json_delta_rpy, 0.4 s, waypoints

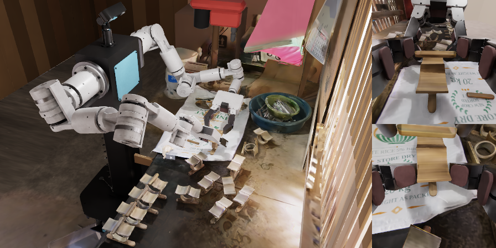R 492 123 89, 11 67 -73, 99 -16 0, 24. L 490 150 156, -4 -97 -22, -100 4 1, 74. Camera 826 -1243 1161, -28 78 -56, 94 34 0

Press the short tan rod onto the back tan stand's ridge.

{"right": {"position": {"x": 2.3, "y": -1.3, "z": -0.3}, "rotation": {"roll": -0.1, "pitch": -0.2, "yaw": 0.2}, "grip": 0.13}, "left": {"position": {"x": 5.4, "y": -1.7, "z": 0.3}, "rotation": {"roll": 0.0, "pitch": 0.1, "yaw": -0.2}, "grip": 0.72}}
